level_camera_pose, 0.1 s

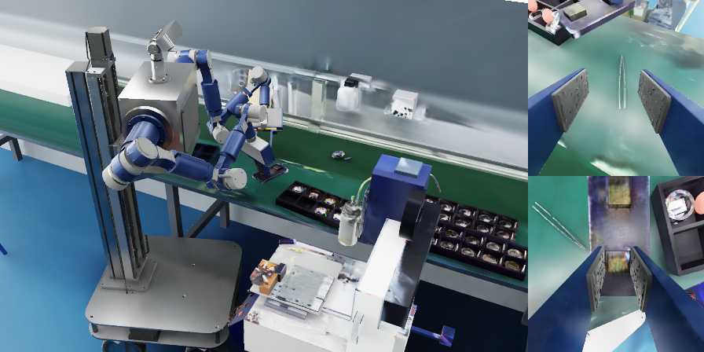R 0 1151 1717, 26 94 21, 64 -1 -77, 24. L -3 1160 1886, -2 64 -77, -100 0 3, 50. Camera 1296, 0 56 83, 100 0 0
R500788679526594521564499423024 L499790722498564423400500503050

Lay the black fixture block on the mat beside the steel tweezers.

R500791679526594522565500424000 L499790722498564424400500503050
